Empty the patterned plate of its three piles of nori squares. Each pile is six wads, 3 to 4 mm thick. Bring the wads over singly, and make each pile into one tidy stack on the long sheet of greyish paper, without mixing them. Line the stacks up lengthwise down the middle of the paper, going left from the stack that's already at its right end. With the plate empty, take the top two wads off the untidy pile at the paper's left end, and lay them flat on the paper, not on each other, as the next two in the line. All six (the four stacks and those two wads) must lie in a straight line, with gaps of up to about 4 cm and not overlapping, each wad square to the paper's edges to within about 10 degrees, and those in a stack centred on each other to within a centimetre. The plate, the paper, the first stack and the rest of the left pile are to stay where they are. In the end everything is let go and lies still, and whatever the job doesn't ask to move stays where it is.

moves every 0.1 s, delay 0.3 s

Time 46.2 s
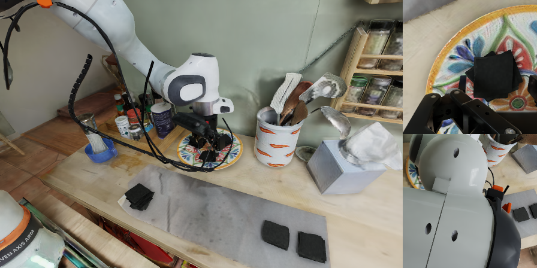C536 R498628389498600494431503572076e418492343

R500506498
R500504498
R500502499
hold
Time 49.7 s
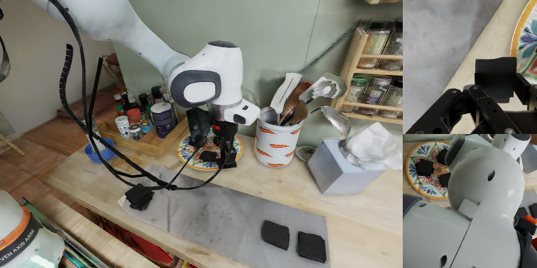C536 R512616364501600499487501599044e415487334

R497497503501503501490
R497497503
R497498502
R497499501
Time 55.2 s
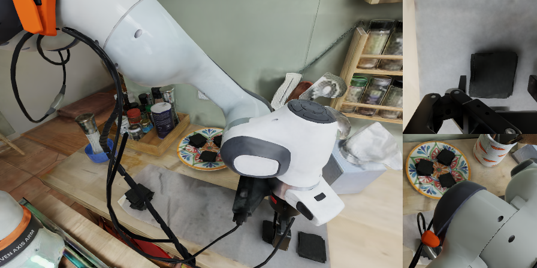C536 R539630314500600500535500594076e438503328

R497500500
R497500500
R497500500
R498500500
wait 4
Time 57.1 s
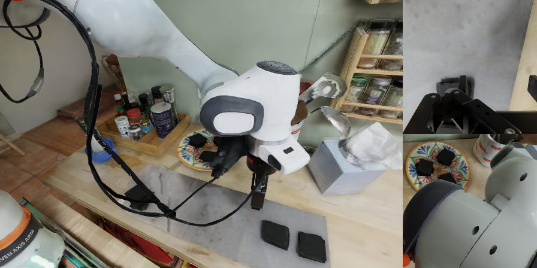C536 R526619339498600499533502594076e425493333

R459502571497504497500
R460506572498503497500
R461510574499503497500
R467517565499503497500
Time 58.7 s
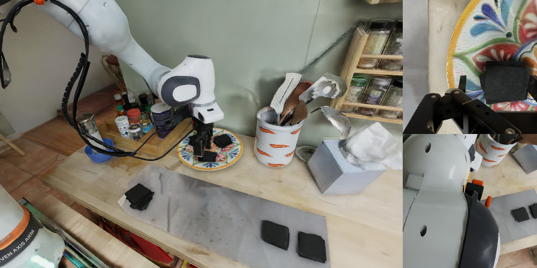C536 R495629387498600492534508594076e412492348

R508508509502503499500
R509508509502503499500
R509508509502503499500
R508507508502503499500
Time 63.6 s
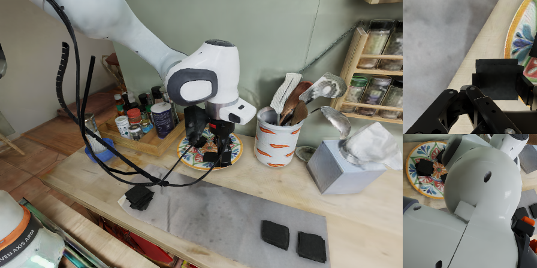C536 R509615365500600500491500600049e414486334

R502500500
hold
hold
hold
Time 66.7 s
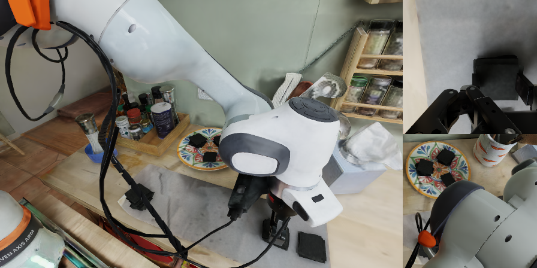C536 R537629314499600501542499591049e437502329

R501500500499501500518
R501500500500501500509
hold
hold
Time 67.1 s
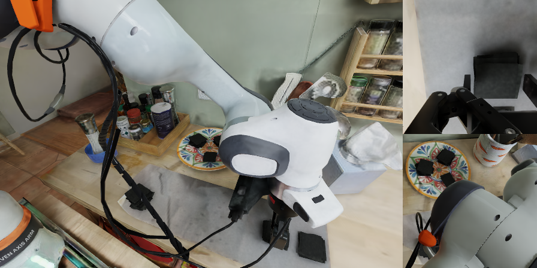C536 R538630313500600500542500591075e438502329

hold
hold
hold
hold
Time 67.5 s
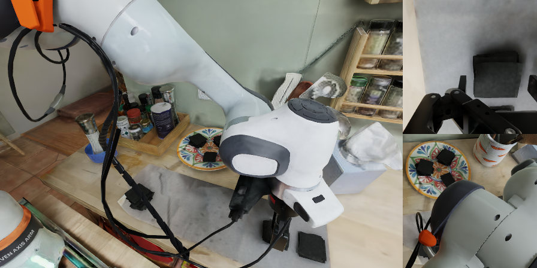C536 R538629313500600500542500591076e438502329

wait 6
R499493501
R498486501
R491476515499499500500
R481468528499498501500
R467468549498496502500
R454471564498494502500
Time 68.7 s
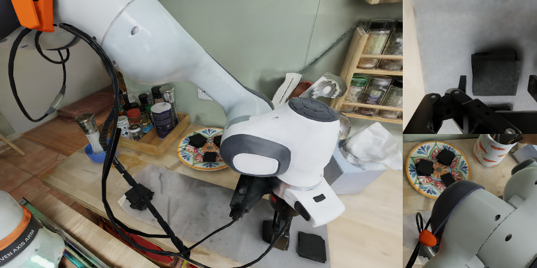C536 R539628314501600501543499591076e436501330

R444479572497492502500
R438485573497492502500
R438490571497491502500
R440493569497491501500
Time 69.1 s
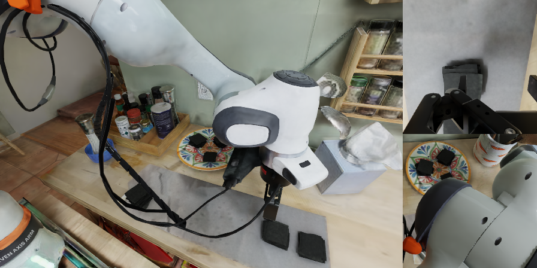C536 R534621333501600500538500593076e430497333

R443497568497491500500
R445499568497491500500
R447504568497491500500
R448508567498492500500
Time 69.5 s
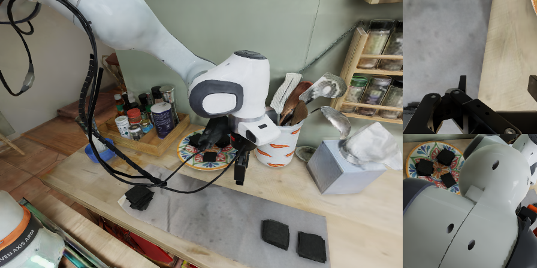C536 R519619358498600497529503596076e421492339

R456516556498494499500
R463523545498495499500
R477526523498497499500
R488527507498498499500
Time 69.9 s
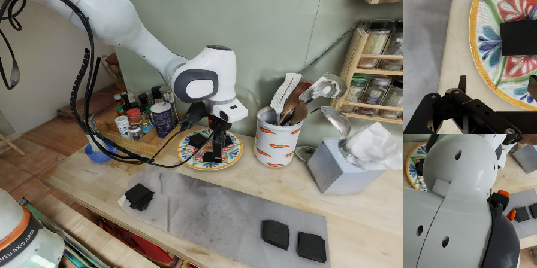C536 R504622385498600496520504598076e416492345

R495521497
R498515494
R497509496
R497505497
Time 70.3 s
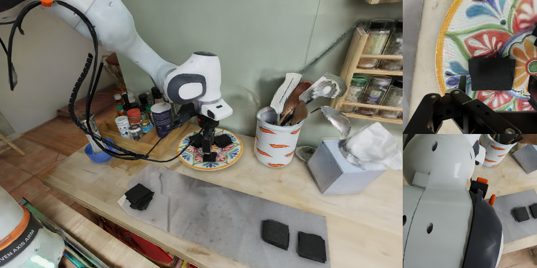C536 R500629390498600494518506598076e415494349

R497504498
R496503498
R496504498
R496504498
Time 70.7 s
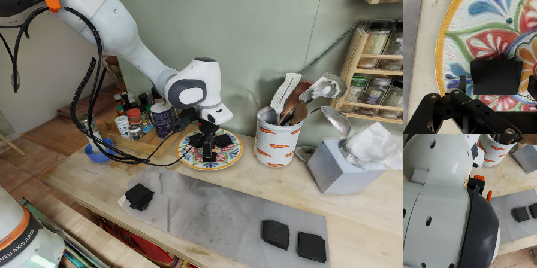C536 R500631389499600494518506598076e416495350

R496504498
R496503498
R496503498
R496502498
R496501498
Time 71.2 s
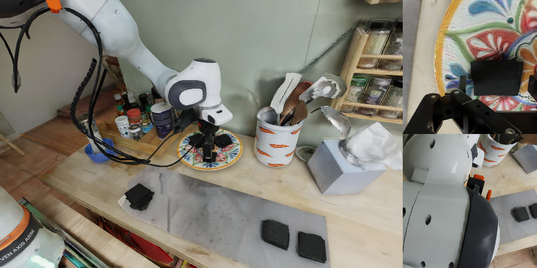C536 R500632389499600494518507598076e416496350

R497500499
R498499499
R499498500
R499498500
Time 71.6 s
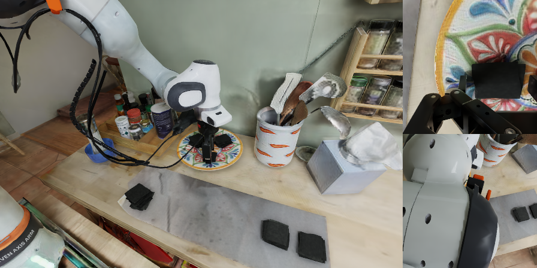C536 R500633389499600494519506598076e416496350

R499498500
R499498500
R499498500
R499498500
R499498500
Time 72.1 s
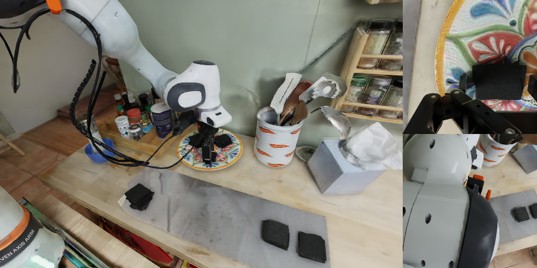C536 R499633389499600494519506598076e416496350

hold
hold
hold
hold
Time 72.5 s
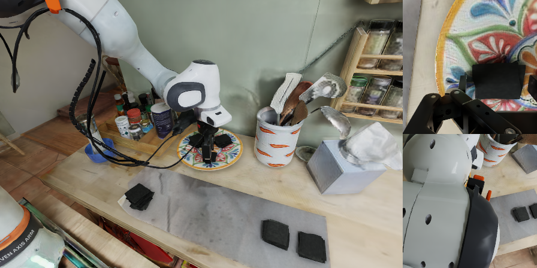C536 R499632389499600494518506598076e416495350

hold
R500500500500500500460
R499500500500500500460
R499501500500500500461
R500500500500500500470
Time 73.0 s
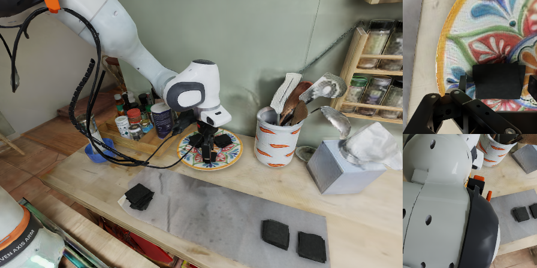C536 R499632389499600494518506598068e416495350

R500500500500500500479
R500501500500500500481
R500498500500500500481
R500495500500500500481
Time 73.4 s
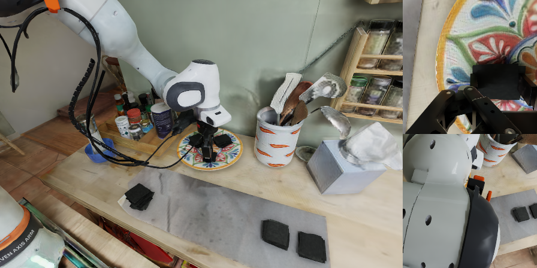C536 R499632389499600494518506598053e416495350

R500489500
R500483499500501500490
R501472498500504500490
R500462496500508500490
R508447488501512500490
R516436482501515500490
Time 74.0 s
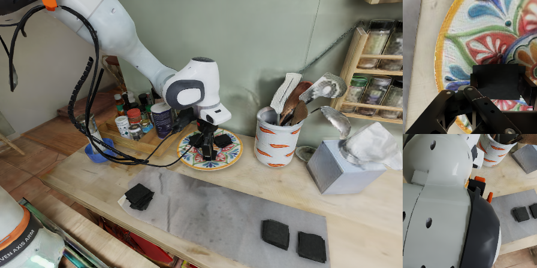C536 R500629390499600496518504598053e414493348

R528443472501516500490
R537453466501516499490
R536472469499514500490
R531487475499512500490
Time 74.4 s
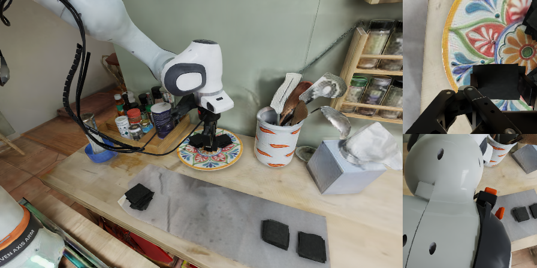C536 R503614387499600500529500596053e412489342

R520496487498508501490
R512500496498506501490
R508502501497504501490
R508502502497504501490
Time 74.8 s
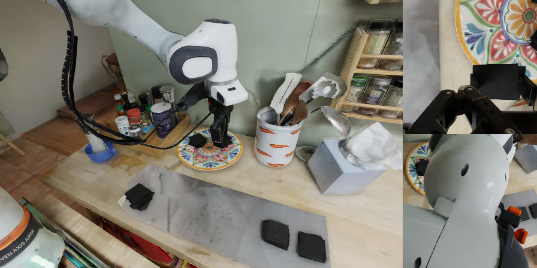C536 R511606378501600502539498592053e411486338

R508502502497503501490
R508502502497503501490
R507502501498502500490
R506502500
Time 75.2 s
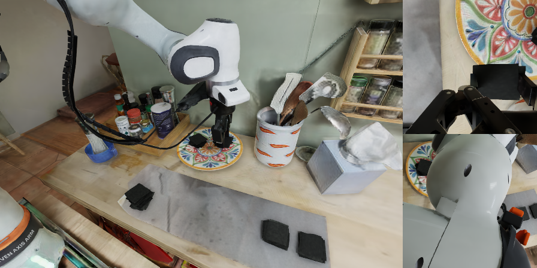C536 R512606378500600502540498592053e412487338

R504501498
R502500498
R501499497
R500498497
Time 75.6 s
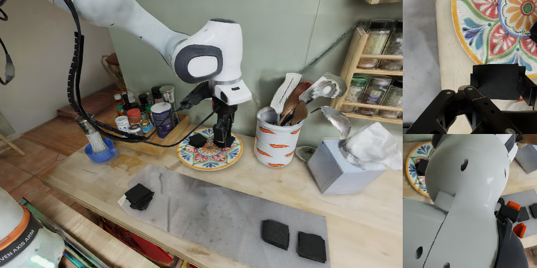C536 R513607378500600501542500591053e413488339

R499499497
R499499498
R498499499
R498499499
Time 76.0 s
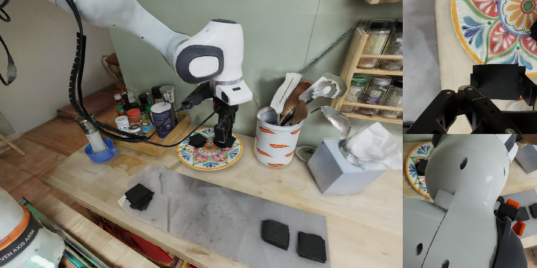C536 R514607378500600500542500591053e413488340

R498499499
R498499499
R498499499
R501497493
R503496487
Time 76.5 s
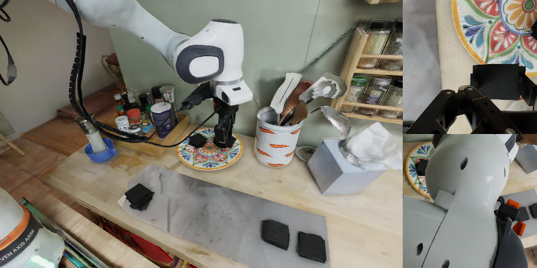C536 R514606377500600500542500591053e414488339

R509493471
R513491459500498500490
R519489442500497501490
R523489431501496501490
R526491425501495501490
R527493424501495500490
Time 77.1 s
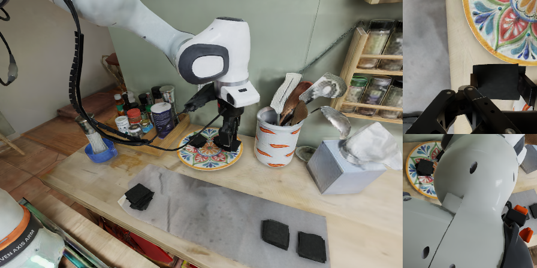C536 R519604364500600499542501591053e415487336

R528499426502495500490
R529504429502495500490
R531517433502495501490
R533529435502496501490
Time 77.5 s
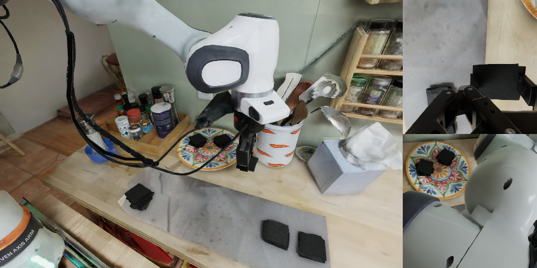C536 R527602338500600498540501592053e418487330

R531546449501496501490
R528560461501496500490
R524561481500497499490
R520557494500497498490
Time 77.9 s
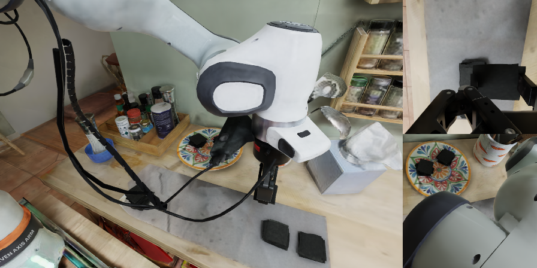C536 R532606318499600500538501593053e424490327

R517545502501498498490
R515533505502498497490
R515522504502498497490
R514515503502498497490
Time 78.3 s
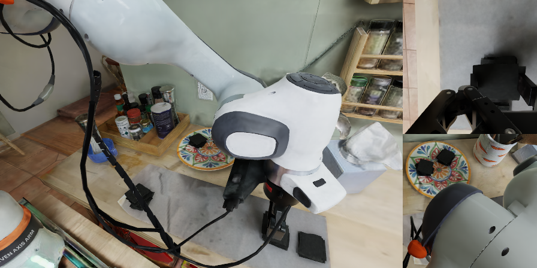C536 R534622312497600498536502593053e432497328

R513510503502499497490
R512508503502499497490
R511507503502499497490
R511506503502499497490
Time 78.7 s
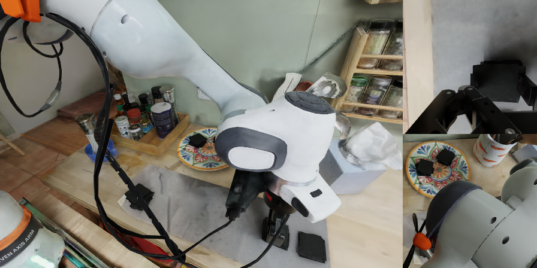C536 R535627312497600498536502593053e435500329

R511506503502499497490
R510507503502499497490
R508506502501499498523
R506505501501499499523
R504502501500499500523
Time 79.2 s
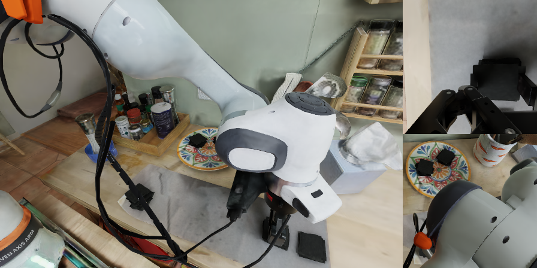C536 R536627313499600499536501593053e436501329

R502500501500500500515
R500499500500500500506
hold
R498499500
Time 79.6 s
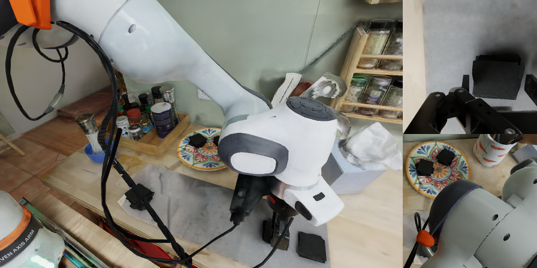C536 R538629313500600500535500594077e437502329

R498499500
R498499500
R498499500
R498499500
R498499500
R498499500
R498499500
R498499500
R498499500
R498499500
R498499500
R498499500
R498499500
R498499500
R498499500
R498499500
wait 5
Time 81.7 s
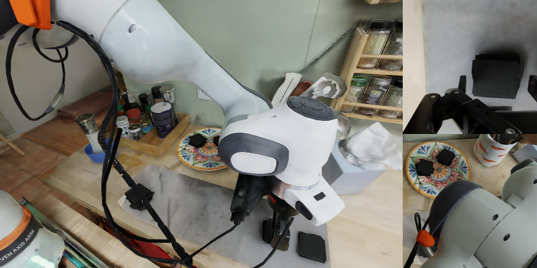C536 R537629313500600500535500594076e437501329

R500494501
R500487502
R496479517500499500500
R492473531499497500500
R485475552499493499500
R479480568498491499500
R474487577497488498500
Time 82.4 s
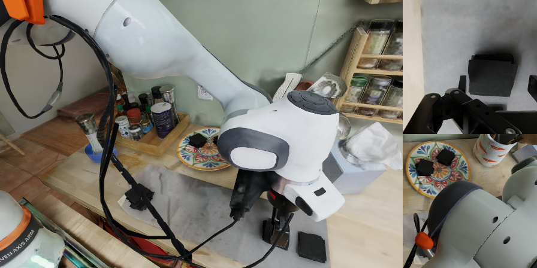C536 R537623319500600502533498595076e433499330

R473492580497486498500
R474495580498484497500
R477497579498482496500
R480499578498481495500
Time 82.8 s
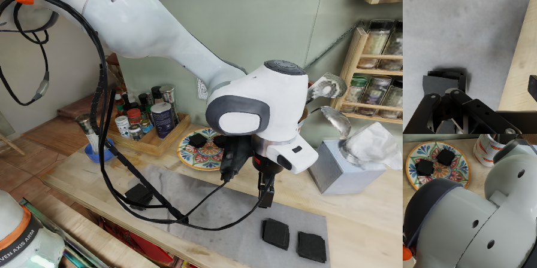C536 R530619344500600502519498598076e427495335

R481500578498481495500
R482502578498481495500
R483503579498482495500
R485505580499484495500
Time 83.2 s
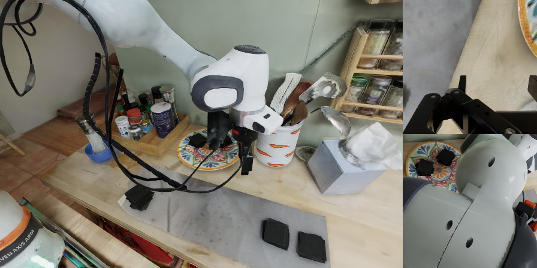C536 R523618367501600503500497600076e422493340

R489507581499486495500
R494513572498490495500
R499518564498493496500
R505524544497497496500
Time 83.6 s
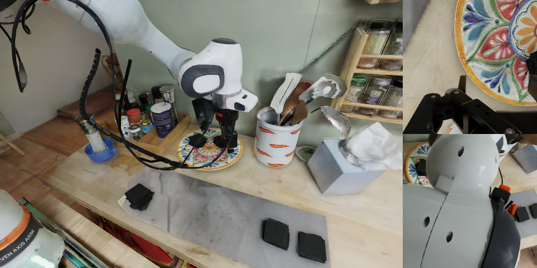C536 R514617392502600504481497598076e419494345

R510526528497499497500
R514523515498501497500
R515519508498501496500
R514515507499501496500
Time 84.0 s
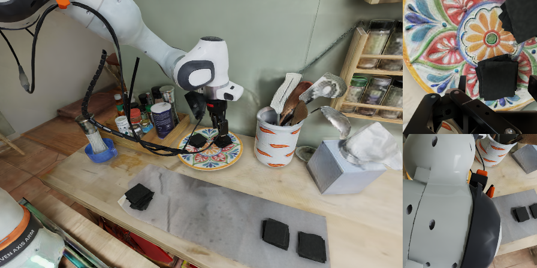C536 R510622408503600503474497597076e418498351

R513512506499501497500
R512510507499501497500
R512510507499501497500
R511510507499501497500
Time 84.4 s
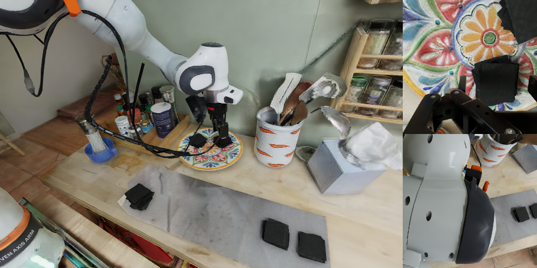C536 R511624408504600503474498597076e419500353

R511510506499501497500
R511510506499501497500
R511509507499501497500
R511509507499501497500
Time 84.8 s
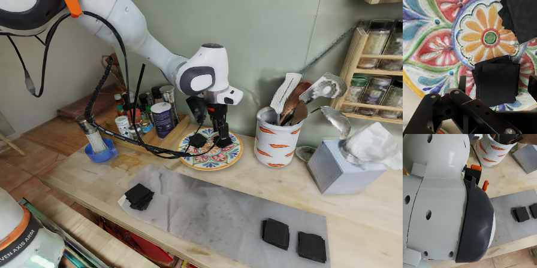C536 R511625408504600503474498597076e420500353

R511509507500501497500
R511508507500501497500
R509508506
R507506504
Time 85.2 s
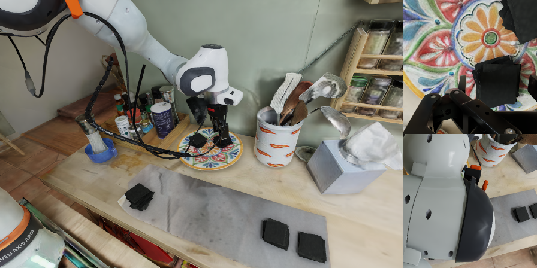C536 R511625408504600503474498597076e420501354

R505503502
R503500500
R501498499
R499497499
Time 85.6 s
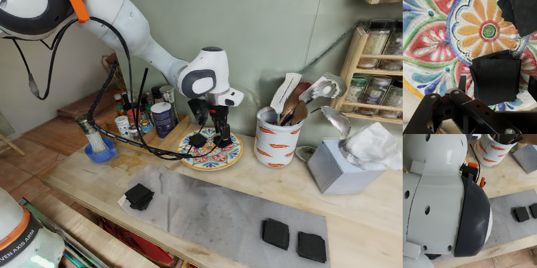C536 R513628410506600502475499597076e421502355

R498498499
R497498499
R497499499
R497499499
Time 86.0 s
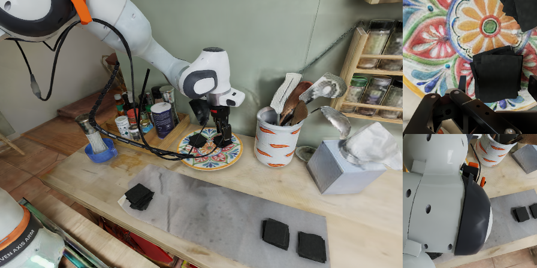C536 R514627410507600503475499597076e422503355

R497498498
R498498498
R498498498
R498498498
R497499498
R497499498
R497500498
R498500498
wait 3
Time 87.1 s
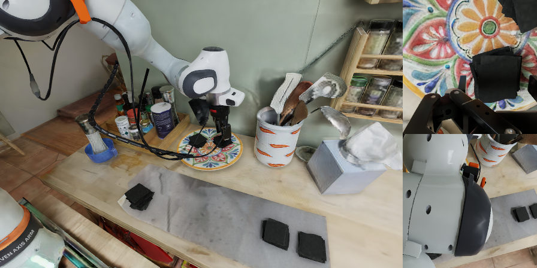C536 R514627409506600503475499597076e421503355

hold
hold
R500501500500500500460
R500501500500500500460
R500501500500500500461
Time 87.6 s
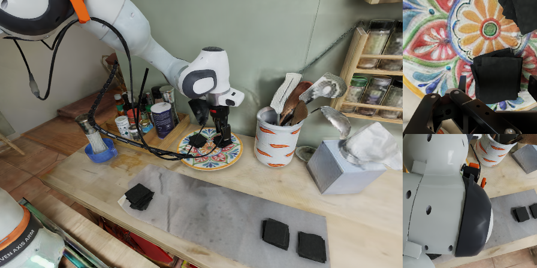C536 R513627409506600502475499597076e421502355

R500501500500500500470
R500501501500500500479
R500500501500500500488
R500498501500500500490
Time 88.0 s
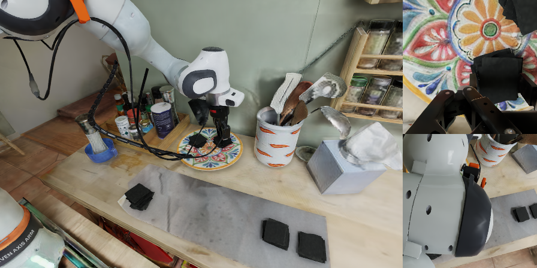C536 R513627409506600502475499597045e421502355

R500496501500500500490
R500491501500500500490
R500486500
R500478499499503501490
R500471497499505502490
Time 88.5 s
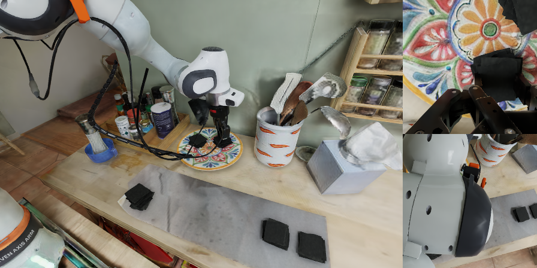C536 R514626409507600503475499597044e421502354

R505461486499509503490
R510454476498512503490
R518457458498515503490
R524463444498516503490
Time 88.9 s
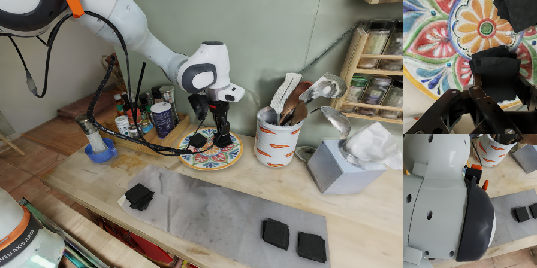C536 R513620409505600503478498598044e420499352

R524475442499516503490
R522486444499515503490
R514494459499512503490
R508498473499510503490
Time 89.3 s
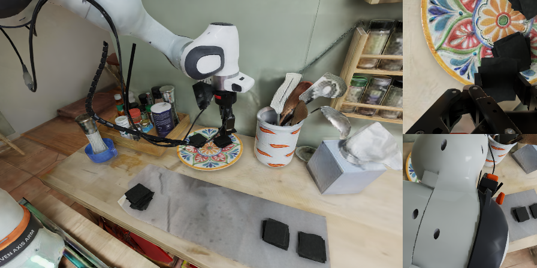C536 R519608394503600501492499600044e419495346

R502499488500507502490
R499499497500505501490
R499499501501503501490
R498499502
